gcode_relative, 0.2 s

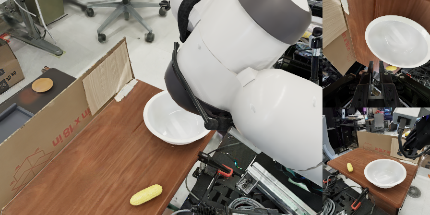R 483 -221 185, 27 61 -74, -88 -15 -45, 13. Camera 151 407 790, 38 -56 -73, -83 -56 0

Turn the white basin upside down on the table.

G91 G1 X-1.8 Y-13.2 Z-9.9 A2.1 B-5.6 C5.3 S20.8
